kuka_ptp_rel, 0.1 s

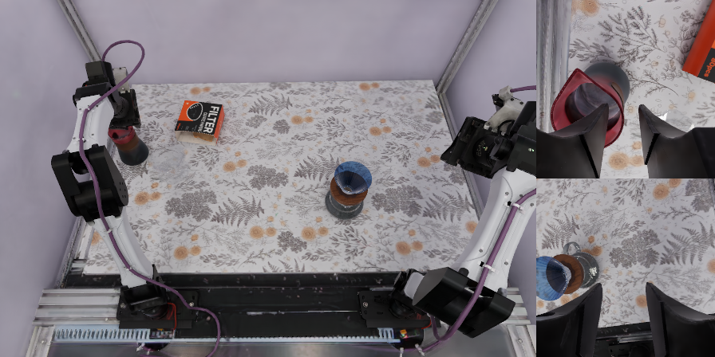R joints -33 69 84 -66 -22 -4, 259 -394 288, 70 0 -71, -24 -94 -24, 47. L joints 14 118 106 -44 2 3, 489 425 138, 55 9 -83, 17 -99 0, 33. Camera -181 9 953, 51 2 -86, 0 -100 -2

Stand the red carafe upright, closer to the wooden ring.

R: GRIP(45.3)
L: PTP_REL {A1 0.01, A2 -0.05, A3 -0.75, A4 0.68, A5 0.00, A6 0.01}
